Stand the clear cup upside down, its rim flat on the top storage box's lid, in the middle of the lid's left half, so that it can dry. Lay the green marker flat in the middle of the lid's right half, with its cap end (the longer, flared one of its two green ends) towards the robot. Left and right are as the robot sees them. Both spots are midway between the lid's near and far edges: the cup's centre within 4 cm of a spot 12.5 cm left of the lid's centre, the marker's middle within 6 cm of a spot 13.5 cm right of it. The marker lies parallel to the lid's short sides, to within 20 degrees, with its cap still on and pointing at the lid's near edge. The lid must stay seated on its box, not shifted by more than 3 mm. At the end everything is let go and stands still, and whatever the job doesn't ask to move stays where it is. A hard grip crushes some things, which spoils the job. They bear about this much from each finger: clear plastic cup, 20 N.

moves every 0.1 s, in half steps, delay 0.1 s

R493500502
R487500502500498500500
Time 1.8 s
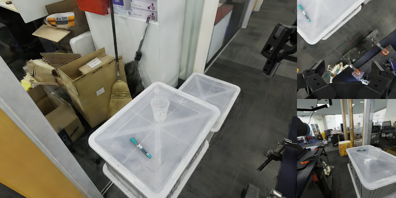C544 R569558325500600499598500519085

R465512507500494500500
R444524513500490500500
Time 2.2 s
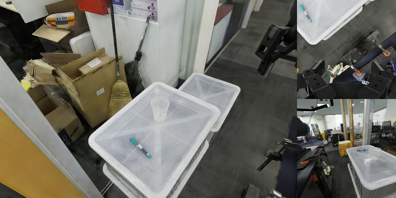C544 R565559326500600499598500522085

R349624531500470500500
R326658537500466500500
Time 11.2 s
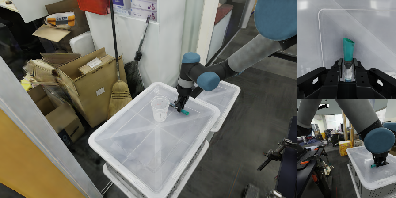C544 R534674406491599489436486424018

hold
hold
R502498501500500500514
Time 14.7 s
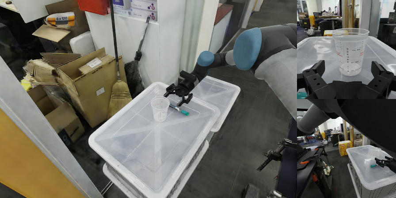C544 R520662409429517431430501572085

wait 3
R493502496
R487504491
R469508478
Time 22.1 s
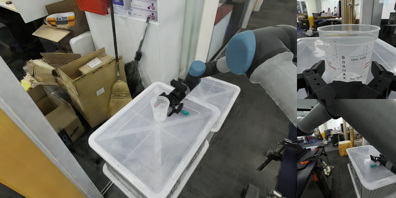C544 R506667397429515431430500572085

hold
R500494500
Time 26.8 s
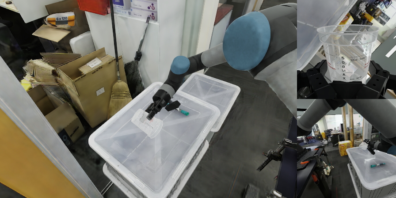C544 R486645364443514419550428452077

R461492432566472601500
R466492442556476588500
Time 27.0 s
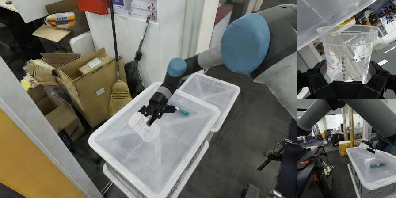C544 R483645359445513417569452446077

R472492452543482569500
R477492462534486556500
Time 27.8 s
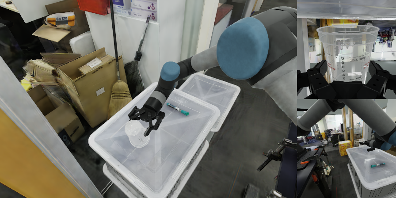C544 R478645351449513415586498448077

R498494499
R500494500
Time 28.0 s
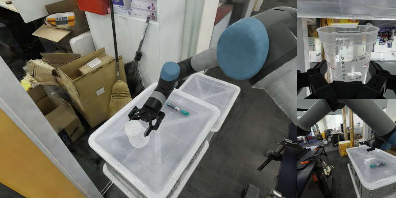C544 R478645351449513415586498448077

R500496500
R500496500
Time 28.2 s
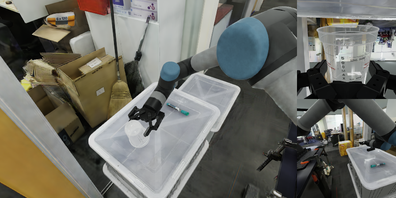C544 R478645351449513415586498448077

hold
hold
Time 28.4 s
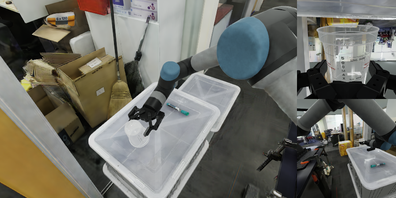C544 R478644351449513415586499448077

hold
hold
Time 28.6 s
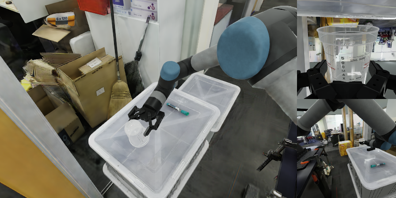C544 R478644351449513415586499448077

hold
R500508500
R500512500
R500530500
R500548500
R498564499
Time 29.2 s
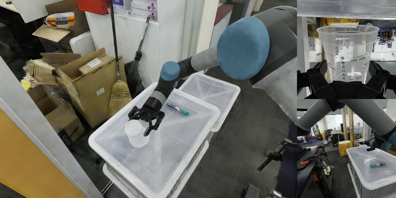C544 R478645351449513415585499448077

R498576499
R500574500
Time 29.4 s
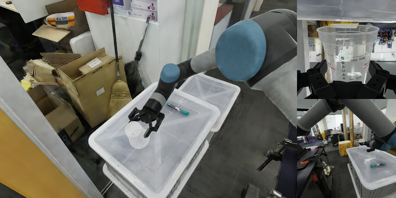C544 R478649351449513415586499448077

R503568503
R506556511
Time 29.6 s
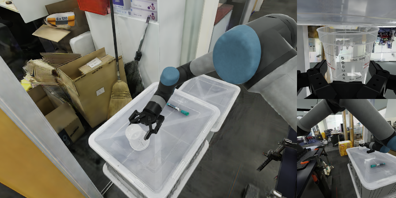C544 R478652351449513415586499448077

R511546518
R516540524
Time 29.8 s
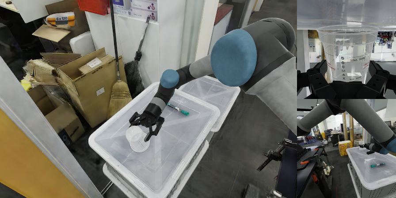C544 R478655351449513415586499448077

R518534528
R518528526
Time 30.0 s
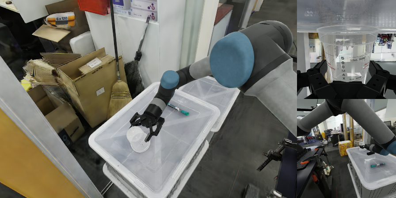C544 R479657352449513415586499448077

R516524521
R513520516
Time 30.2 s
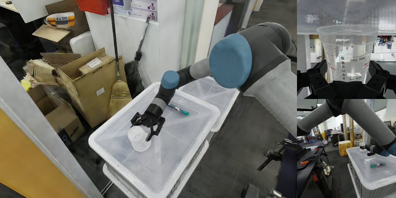C544 R480658354449513415586499448077

R509516511
R508514507500500500509
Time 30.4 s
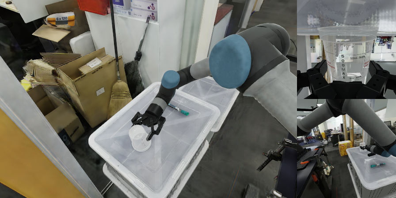C544 R480659355449513415586499448077

R506512505500500500509
R506512502500500500509
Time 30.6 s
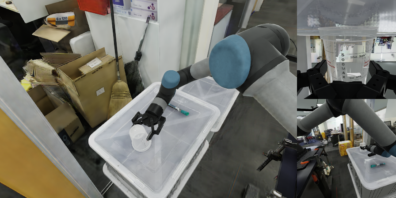C544 R480659355449513415586499448077

R506510502500500500509
R503508503
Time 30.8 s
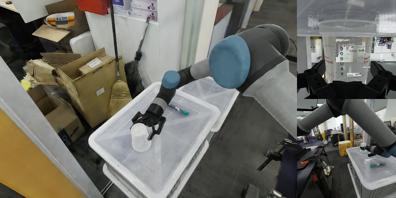C544 R481660355449513415586499448085

R502504501
hold
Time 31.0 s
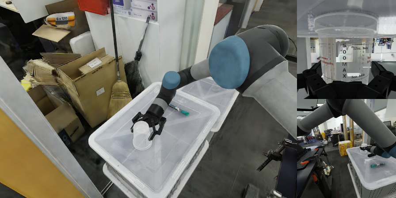C544 R481660356449513415586499448085

hold
hold
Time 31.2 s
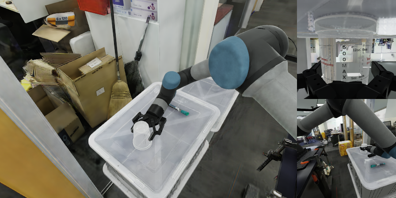C544 R481661356449513415586499448085

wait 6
R502490504
R503482508
R511458520
R519436533
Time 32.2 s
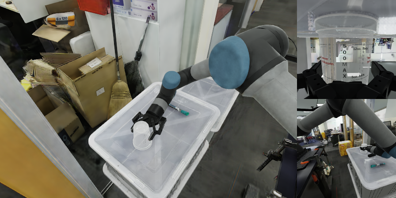C544 R481659356449513415586499448085

R530412545
R537396553
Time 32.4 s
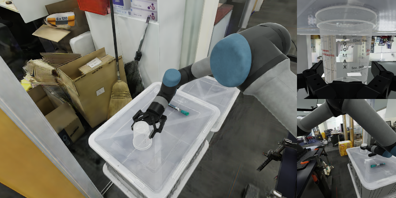C544 R482656358449513415586498448085

R553388540507500495500
R567388523512500492500
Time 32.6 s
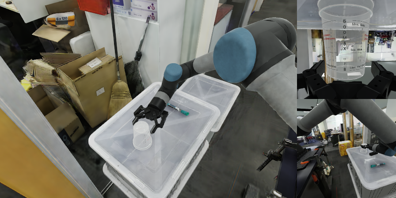C544 R484651360449513415586498448085

R588396486522500487500
R606408454528500482500
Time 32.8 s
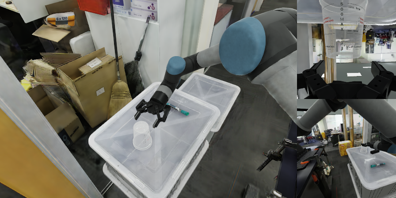C544 R488644362449515415586498448085

R622416426537500479500
R633424403542500476500
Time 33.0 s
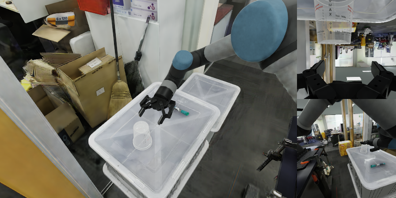C544 R493638360450522416586498448085

R630432401542500476500
R626440403539500476500
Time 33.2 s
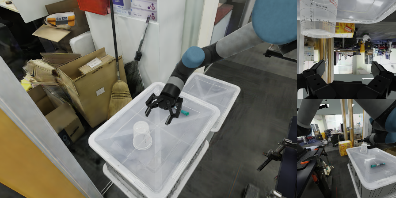C544 R501634355451531418586499448085

R599454422533500481500
R578464440524500484500
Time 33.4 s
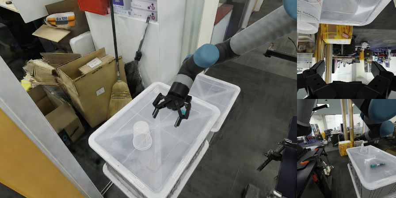C544 R510629347454542422586499448085

R551478462516500490500
R531486476510500495500
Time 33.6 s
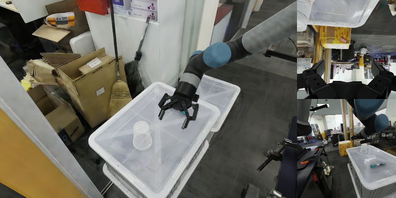C544 R514627344455547424586499448085

R518494489
R510496495
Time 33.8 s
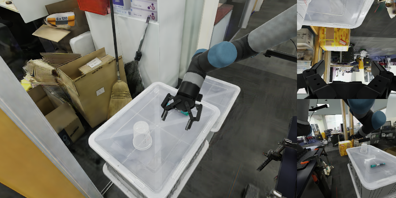C544 R516626343455549425586499448085

R507498498
R504500498
